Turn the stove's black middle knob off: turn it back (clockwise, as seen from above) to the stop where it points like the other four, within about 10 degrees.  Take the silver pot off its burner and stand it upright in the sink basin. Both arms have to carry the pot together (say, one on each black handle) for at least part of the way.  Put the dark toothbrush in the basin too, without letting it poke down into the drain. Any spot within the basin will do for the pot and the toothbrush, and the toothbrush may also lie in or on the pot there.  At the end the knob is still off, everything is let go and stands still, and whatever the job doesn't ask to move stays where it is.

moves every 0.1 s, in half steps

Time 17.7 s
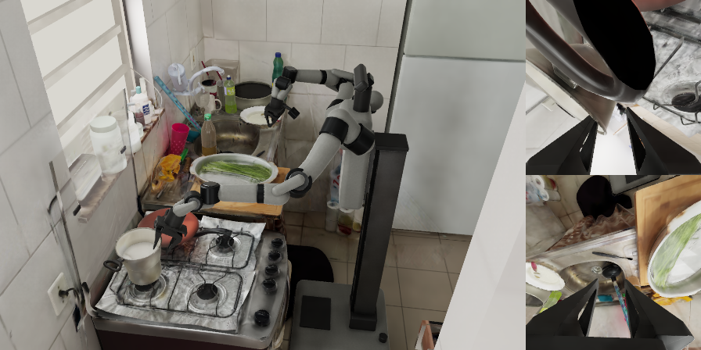C534 R508750713481598509458500409041e594713742 L413766526456583465587548503041e526720555

R494488513 L494500501
R494490511503504504500 L494500499
R494492511 L496498499
R496492511 L494496501
R494490513502504502500 L496498499
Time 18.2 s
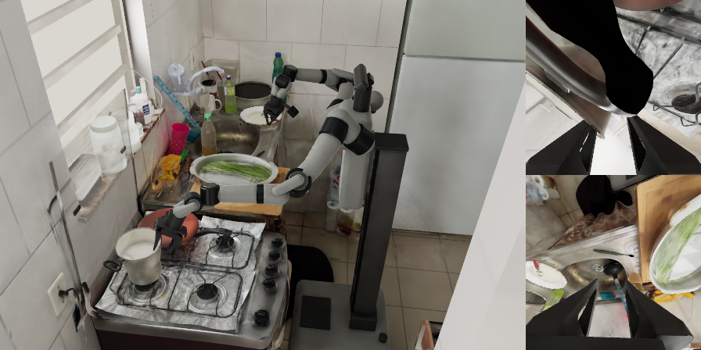C534 R507748714480597510456500410041e594713742 L413767526456583465588548503041e525720556

R494490513 L494498499
R494490511503504504500 L494500501
R496490511 L494500501
R494490511 L494498501
R494492511502504502500 L496498501
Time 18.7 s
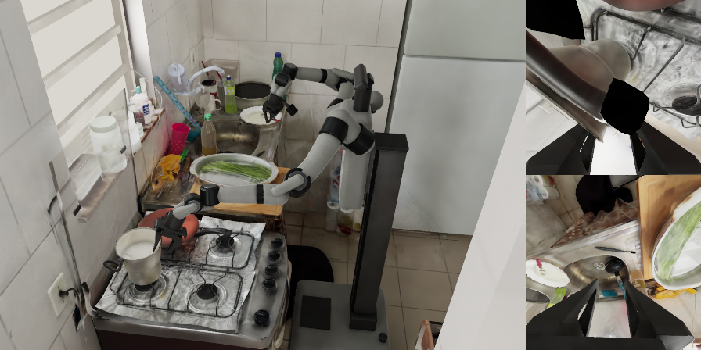C534 R506746716478597511454499411041e594713742 L413768526456583465587548503041e525721557

R494492511 L496500499
R495494509502504502500 L496498499
R497494507 L494496499
R499496504 L496496501
R499496504 L496498501500502502460
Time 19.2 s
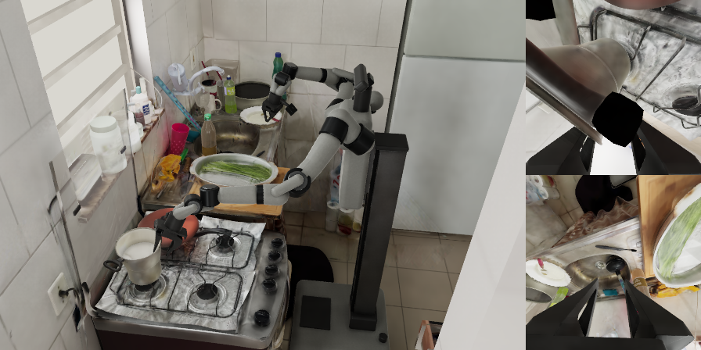C534 R505746717478597511452499412041e594713742 L413769525455582465587549503034e525721557

R499496504 L496496499500502502460
R498496502 L496496501500502500473
L494496503500502502484
L496498503500502502484
L496498503500502502484
